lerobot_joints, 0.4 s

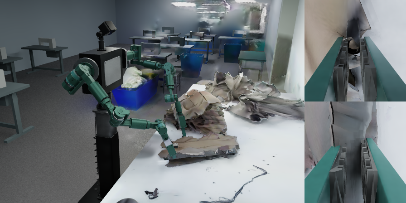R joints -45 66 35 -54 61 53 1, 553 -188 75, 24 34 -91, 56 -81 -16, 11. L joints 3 86 54 -62 -98 31 76, 541 151 67, 26 -8 -96, -40 90 -19, 10. Camera 949 -1676 1015, -32 88 -34, 94 34 0
{"right_j1.pos": -44.5, "right_j2.pos": 65.9, "right_j3.pos": 34.8, "right_j4.pos": -54.2, "right_j5.pos": 60.6, "right_j6.pos": 52.7, "right_j7.pos": 0.7, "right_grip.pos": 13, "left_j1.pos": 3.3, "left_j2.pos": 86.2, "left_j3.pos": 54.0, "left_j4.pos": -62.4, "left_j5.pos": -98.2, "left_j6.pos": 31.4, "left_j7.pos": 75.9, "left_grip.pos": 13}

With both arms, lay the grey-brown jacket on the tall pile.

{"right_j1.pos": -43.2, "right_j2.pos": 64.9, "right_j3.pos": 33.9, "right_j4.pos": -58.3, "right_j5.pos": 59.8, "right_j6.pos": 55.1, "right_j7.pos": 5.1, "right_grip.pos": 0, "left_j1.pos": 0.6, "left_j2.pos": 85.9, "left_j3.pos": 53.8, "left_j4.pos": -65.1, "left_j5.pos": -97.7, "left_j6.pos": 31.8, "left_j7.pos": 74.8, "left_grip.pos": 0}
